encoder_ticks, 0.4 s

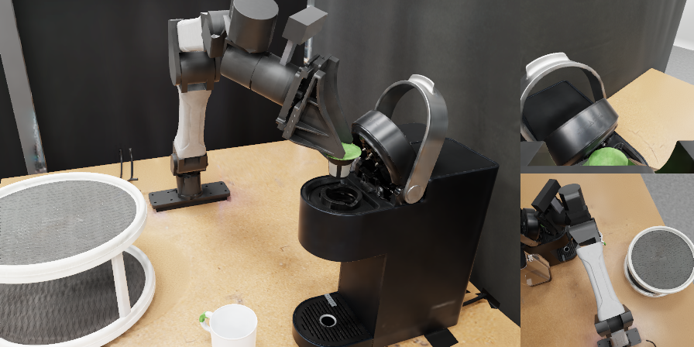R joints 1 112 124 -40 -43 -18, 509 113 347, 64 69 -34, 73 -69 -3, 41. Camera 1026 -206 603, -83 32 -45, 35 93 1
2057,3326,3463,1596,1559,1846,41

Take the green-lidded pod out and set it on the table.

2058,3324,3464,1608,1561,1843,31
